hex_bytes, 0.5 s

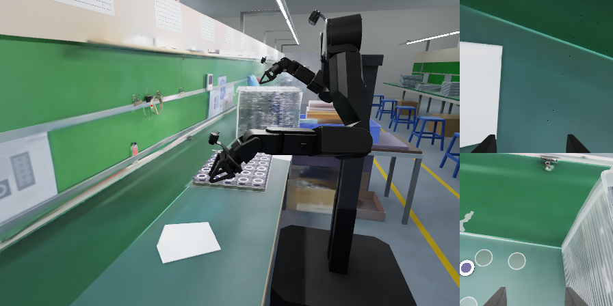R 188 94 1675, -75 65 10, 11 -1 99, 34. L -54 331 787, -74 67 -5, -11 -4 99, 40. Camera 472, 0 31 95, 100 0 0

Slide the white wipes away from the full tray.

73FA3373986072E7CFA8173B5338F68B470277098A
